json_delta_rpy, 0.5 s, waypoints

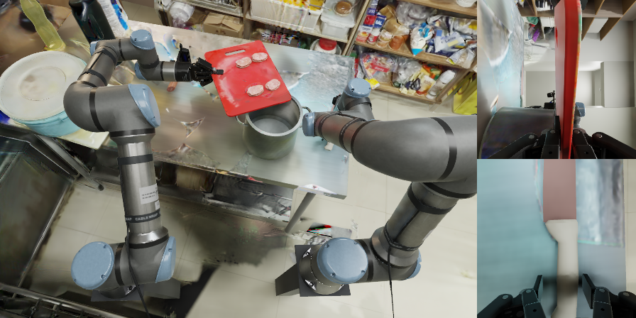R 498 -438 12, 0 0 -100, -32 -95 0, 54. L 698 4 182, -8 -100 3, 0 3 100, 9. Camera -116 -42 1022, 46 -2 -89, -2 -100 1

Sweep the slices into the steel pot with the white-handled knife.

{"right": {"position": {"x": 2.4, "y": 0.9, "z": 26.9}, "rotation": {"roll": 0.0, "pitch": -0.2, "yaw": 0.4}, "grip": 0.00}, "left": {"position": {"x": 0.0, "y": 0.1, "z": 0.2}, "rotation": {"roll": 0.0, "pitch": 0.1, "yaw": 0.5}, "grip": 0.00}}
